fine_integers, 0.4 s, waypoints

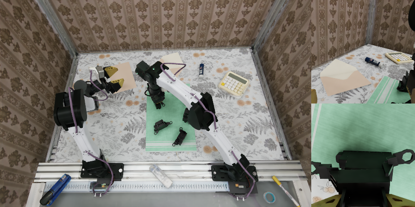R 355 55 89, 12 1 -99, -91 -41 -11, 31. L 419 239 190, 49 -87 10, -87 -48 11, 77. Camera -146 -2 943, 47 6 -88, 3 -100 -5
35508,5470,8944,-25687,16685,-1415,3127,41893,23866,18992,14993,-7665,15593,7695

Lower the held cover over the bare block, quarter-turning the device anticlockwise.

35422,5392,6905,-26020,16872,-1325,0,41889,23865,18996,14991,-7676,15615,7744
